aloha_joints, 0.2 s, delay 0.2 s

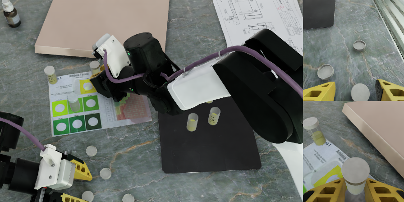R joints 42 133 75 28 -14 -5, 413 114 20, 48 74 -48, 83 -56 -4, 20. L joints -9 83 13 0 62 71, 141 120 26, -4 -90 -44, -100 7 -4, 43. Camera -112 2 711, 55 -1 -83, 0 -100 1
[-0.154, 1.444, 0.227, -0.009, 1.079, 1.232, 0.46, 0.727, 2.314, 1.311, 0.491, -0.239, -0.094, 0.21]

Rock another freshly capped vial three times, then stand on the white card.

[-0.150, 1.507, 0.186, 0.074, 1.085, 1.218, 0.46, 0.737, 2.357, 1.330, 0.539, -0.219, -0.095, 0.00]
